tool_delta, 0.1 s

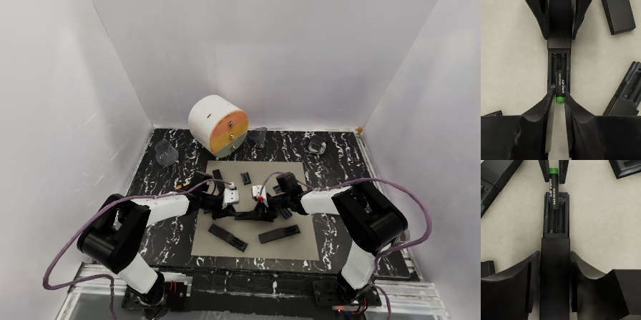R 40 790 353, -87 50 -1, -2 0 100, 34. L -50 766 349, 83 55 3, 4 1 -100, 10. Camera 817, -2 78 62, 100 3 0

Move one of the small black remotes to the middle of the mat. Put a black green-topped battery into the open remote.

R500500500500500500484 L506501504498504502490
